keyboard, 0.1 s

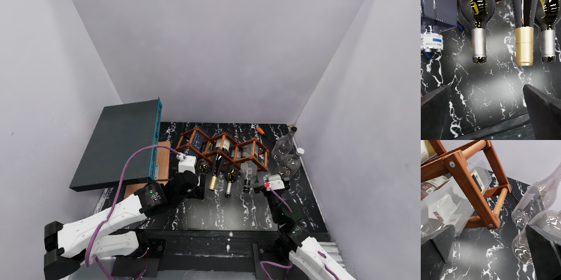R 273 669 343, -8 -6 99, 93 -35 5, 88. L -55 665 293, 28 63 72, 96 -15 -24, 86. Camera 875, 2 78 63, 100 -3 0

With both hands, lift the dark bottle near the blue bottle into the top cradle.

R> a27 s10 q3 l7 x35 L> x1
